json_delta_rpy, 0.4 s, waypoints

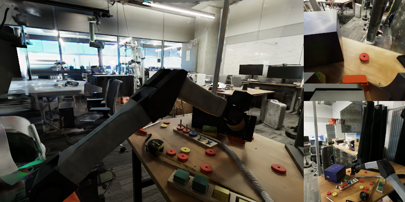R 656 -123 27, 86 15 -48, 16 -99 -1, 61. Camera -2 -329 316, 64 74 -22, 76 -65 1

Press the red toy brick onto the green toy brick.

{"arm": {"position": {"x": 0.1, "y": -0.4, "z": 0.0}, "rotation": {"roll": 0.6, "pitch": -0.1, "yaw": -0.8}, "grip": 1.00}}
